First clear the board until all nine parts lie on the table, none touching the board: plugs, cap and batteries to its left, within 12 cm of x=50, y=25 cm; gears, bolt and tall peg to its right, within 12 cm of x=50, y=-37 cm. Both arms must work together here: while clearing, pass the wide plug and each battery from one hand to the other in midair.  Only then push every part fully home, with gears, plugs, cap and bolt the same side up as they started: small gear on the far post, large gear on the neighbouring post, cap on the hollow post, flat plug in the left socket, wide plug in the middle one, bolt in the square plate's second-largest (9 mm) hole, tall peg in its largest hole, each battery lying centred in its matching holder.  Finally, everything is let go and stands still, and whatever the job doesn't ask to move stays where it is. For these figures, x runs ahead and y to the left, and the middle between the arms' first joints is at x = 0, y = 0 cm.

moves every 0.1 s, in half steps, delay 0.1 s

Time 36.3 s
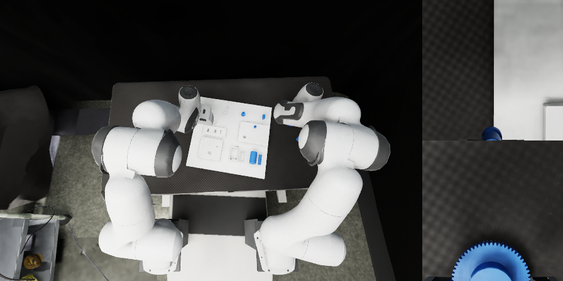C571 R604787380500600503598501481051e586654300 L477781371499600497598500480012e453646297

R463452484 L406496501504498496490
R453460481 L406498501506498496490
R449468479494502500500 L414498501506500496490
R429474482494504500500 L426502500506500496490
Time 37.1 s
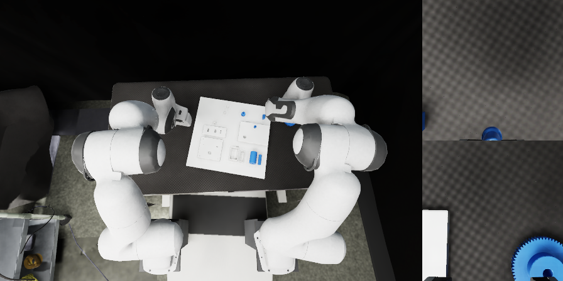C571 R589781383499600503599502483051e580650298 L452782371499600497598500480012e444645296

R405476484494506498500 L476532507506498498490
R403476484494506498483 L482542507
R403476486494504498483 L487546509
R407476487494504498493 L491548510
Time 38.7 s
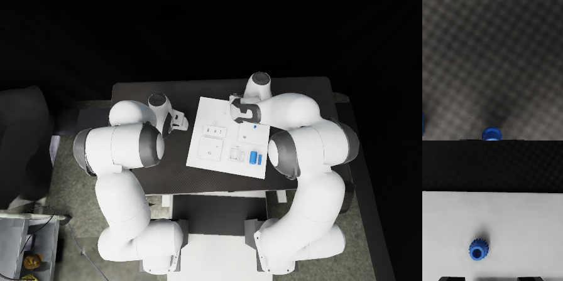C571 R546776385497600502598503483034e563648298 L448790369500600497598499481012e442649300

R482492495496504494500 L497520520
R480494495494504494500 L497522520
R480494495494504494500 L497522520
R484494495496504494500 L497520520
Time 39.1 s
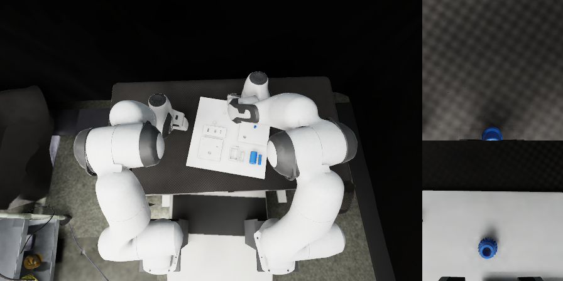C571 R544775385497600502598503482034e562648298 L448791369500600497598499481012e442649301

R490496495496504494500 L497520520
R496498494496504494500 L497518520
R498498494496504494500 L497516520
R498498494496504494500 L497514518
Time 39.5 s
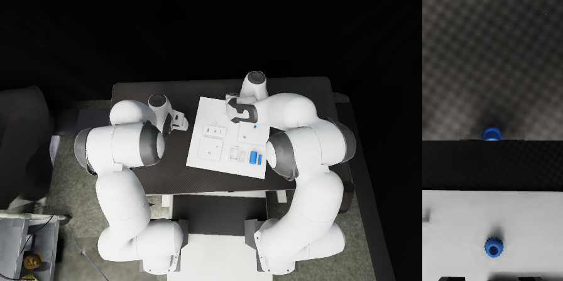C571 R542775386497600502598503482034e562648297 L448791369500600498598499481012e442650301

R498498494496504494500 L499512512
R498498494496502496500 L502508508
R500498496 L502508504
L502508502
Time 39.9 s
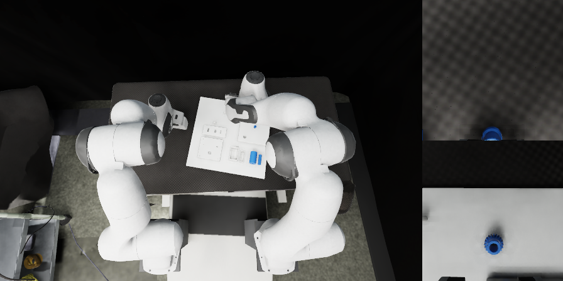C571 R542775385499600500598501481034e562648297 L447792371500600499598500481012e442651302

R504498500 L502508500
L502508500
L502508500
L502508500
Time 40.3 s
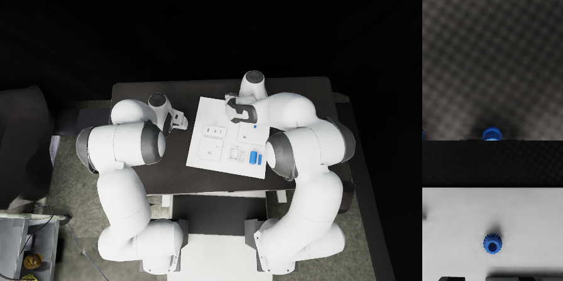C571 R542775385500600500598500481034e561648297 L447792371500600500598500481012e442651303

L502508500
L502508500
L502502500
L502496500
L502496500498500498521
L502496498498500498521
L502496498498500498520
L502494498
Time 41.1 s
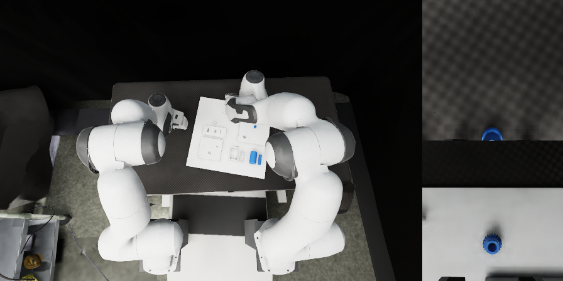C571 R542775385500600500598500481034e561648297 L447793372500600500598500480032e442651303

L502492498
L502490498
L502490498
L502490496
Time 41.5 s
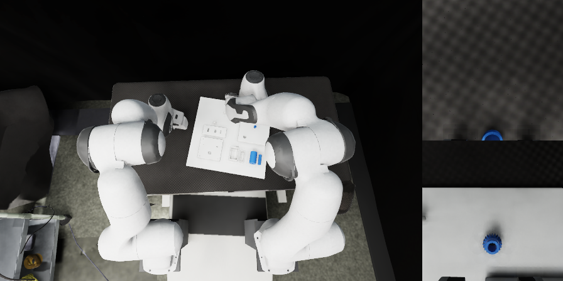C571 R542775385500600500598500481034e561648297 L447793372500600499598500481032e442652303

L502490496
L500490496
L498490496
R502522502 L498480494
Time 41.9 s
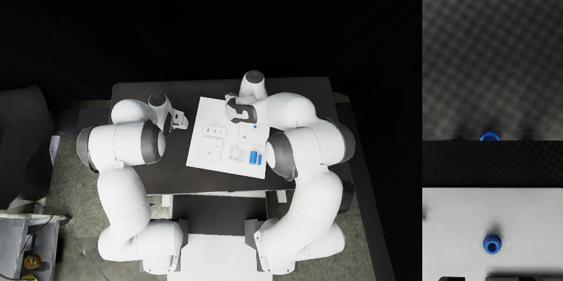C571 R542775385500600500598500481034e561648297 L448792372501600500598499481032e442651303

R502540506 L498472494
R502548508 L500472494
R501558512 L500468492
R499558516 L501468490
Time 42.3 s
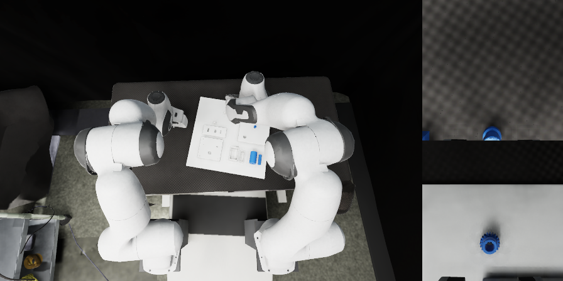C571 R543777384500600498598500481034e561649298 L447789373501600499598499481032e442649301

R499554520 L501468488
R497548520 L499472488
R497542520 L499476488
R497534520 L499484488
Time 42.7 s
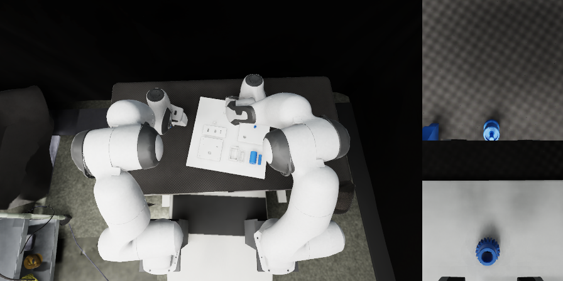C571 R543783385500600498598500480034e561653301 L447785373501600499598499481032e442647299

R497532518 L501486488
R499532518 L501486488
R499532518 L501482488
R499530516 L501484488
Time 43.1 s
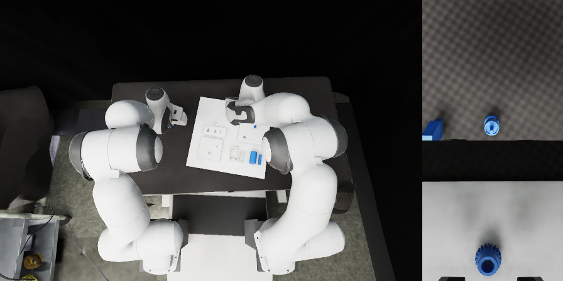C571 R543785385500600498598500480034e561654303 L447782373501600499598499481032e442645297

R497526516 L499488488
R497522514 L499494488
R497520514 L499498490
R497518512 L501502490
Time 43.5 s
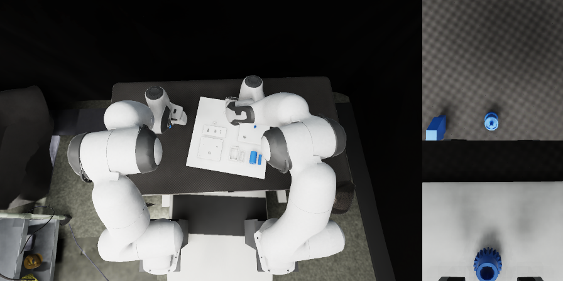C571 R543786386500600498598500480034e561655304 L447781373501600499598499481032e442644296

R497518512 L501502490
R497516510 L500500492
R498514508 L500500494
R500508506
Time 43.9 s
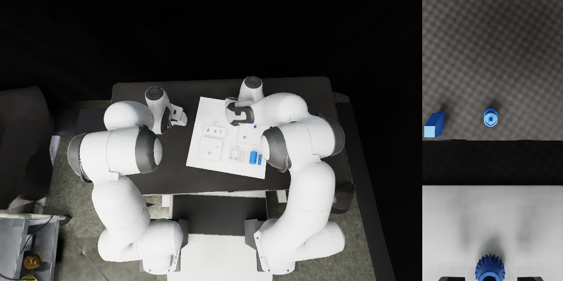C571 R543788387500600499598500481034e561657304 L447781371501600498598499481032e442644296

hold
hold
R500494498
R500496498
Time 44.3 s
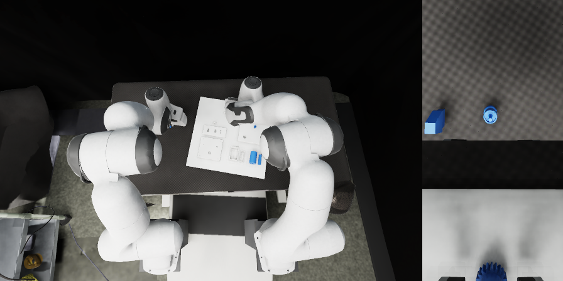C571 R543789388500600500598500481034e560658305 L447781371501600498598499481032e442644295

R500496496
R500496496
R500496496
R500496496
R500496496
R500496496
R500496496
R500496496
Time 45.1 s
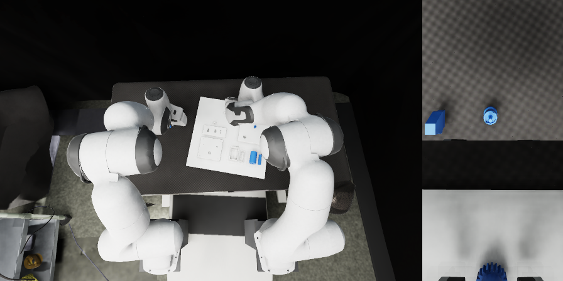C571 R543789388500600500598500481034e560658305 L447781371501600499598499481032e442644295

R500496496
R500496496
R500496496
R500498496
R500498494
R500500494
hold
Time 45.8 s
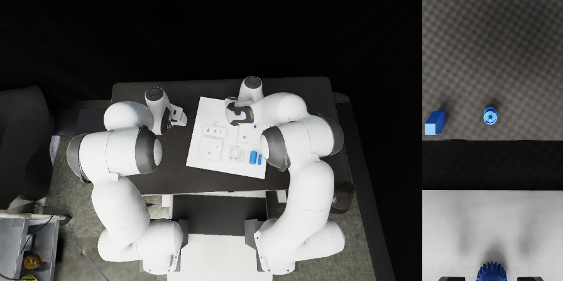C571 R543788388500600500598500481034e560657305 L447781371501600499598499481032e442644295

R500500498500502500466
R500500500500502500466
R500500500500502500482
R500500500500502500486
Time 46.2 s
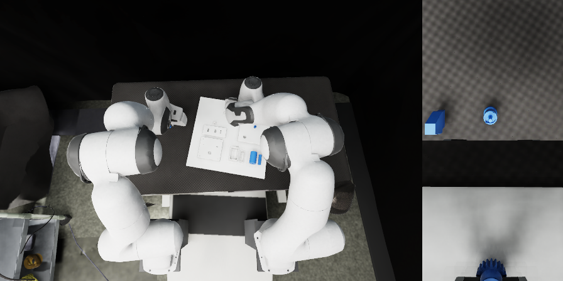C571 R543788387500600500598500481014e560657305 L447781371501600499598499481032e442644295

R500500500500502500486
R500500500500502500486
R500482500
R500466500
R508448496
R515438491
R533444480
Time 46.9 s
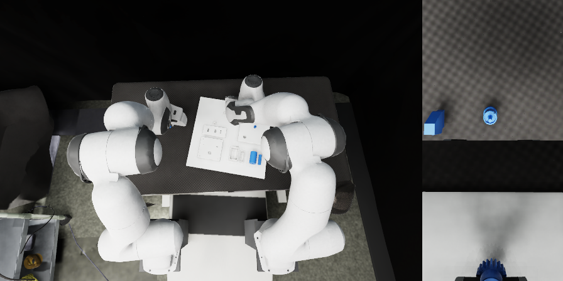C571 R543784388500600500598500481014e561655303 L447781371501600499598499481032e442644295

R548454471
R570472460
R585486453
R579494457
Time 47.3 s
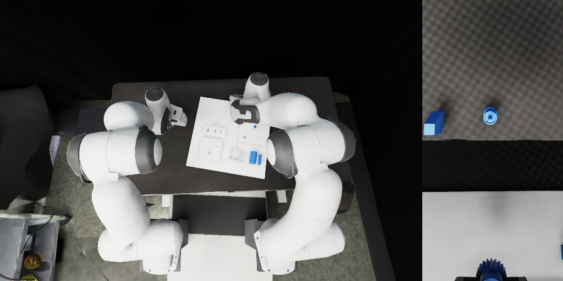C571 R550778384501600500598499479014e563649298 L447781371501600499598499481032e442644295

R581498457
R579498458
R583498457504496504490
R562496468504496504490
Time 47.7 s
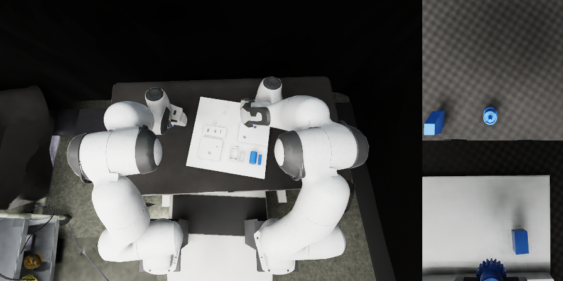C571 R562778378501600498598498479014e568646295 L447781371501600499598499481032e442644295

R564496466504498504490
R566496466
R576496460
R562498470
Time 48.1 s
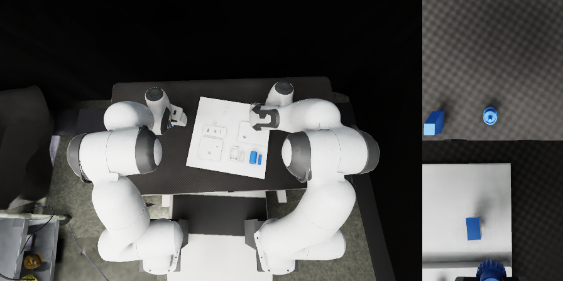C571 R572778372501600498598499479014e571643293 L447781371501600499598499481032e442644295

R566498468
R570498468504496504490
R562498472504496504490
R562504474
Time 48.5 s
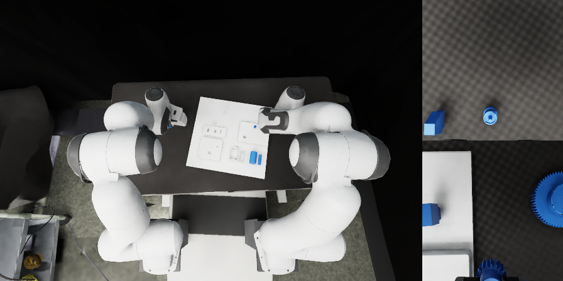C571 R582778367500600498598499479014e575642290 L447781371501600499598499481032e442644295

R560508475
R551524479
R543534482
R531532490
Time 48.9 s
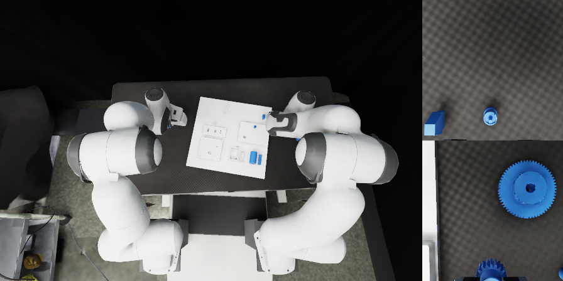C571 R591779362500600498598500479014e578641289 L447781371501600499598499481032e442644295

R518540497
R512544505
R510546509
R509542511
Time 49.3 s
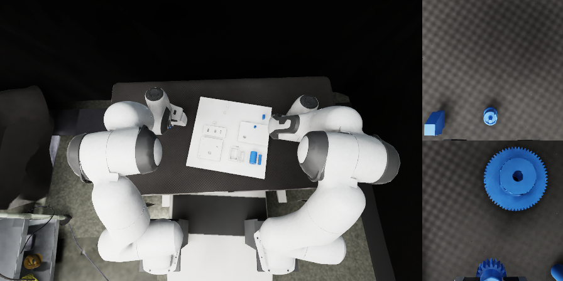C571 R594781360500600498598500479014e580642289 L447781371501600499598499481032e442644295

R509538513
R509534515
R509534517
R509534517
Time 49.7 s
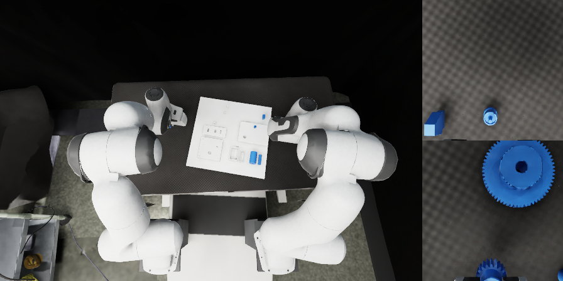C571 R593785359500600498598500479014e580644292 L447781371501600499598499481032e442644295

R509534519
R509534519
R511530521
R511526521
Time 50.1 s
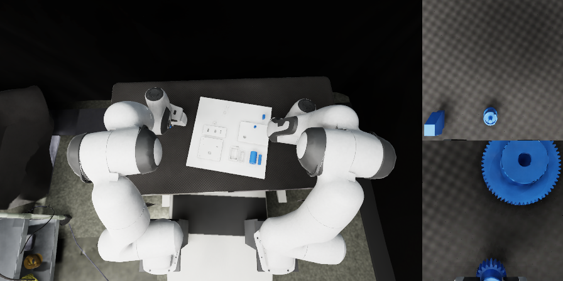C571 R593787359500600498598500479014e581645293 L447781371501600499598499481032e442644295

R511522521
R511518521
R509518521
R509518521
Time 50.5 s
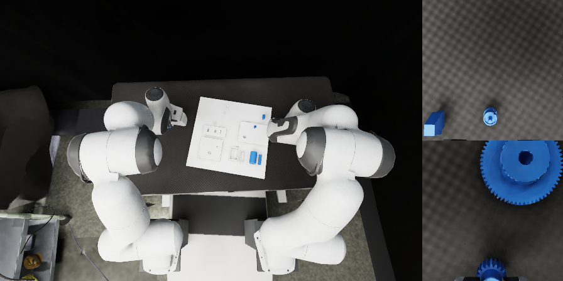C571 R594788359500600499598500479014e581646294 L448781371501600499598499481032e442644295

R507516518
R505514512
R500508508
R496504504
